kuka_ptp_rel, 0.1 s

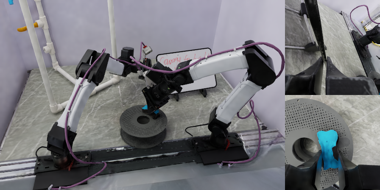R joints 63 70 42 -27 14 21, 156 -62 95, 47 39 -79, 61 -79 -3, 28. L joints -33 146 106 26 74 -23, 379 -141 102, -31 -95 -6, -77 21 60, 7. Camera -601 100 752, 79 -13 -60, -16 -99 0

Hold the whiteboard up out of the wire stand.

R: PTP_REL {A1 -0.01, A2 -0.03, A3 0.17, A4 -0.21, A5 -0.01, A6 -0.01}
R: GRIP(0.0)
L: PTP_REL {A1 0.03, A2 -0.04, A3 0.31, A4 -0.53, A5 0.03, A6 0.41}
L: GRIP(0.0)
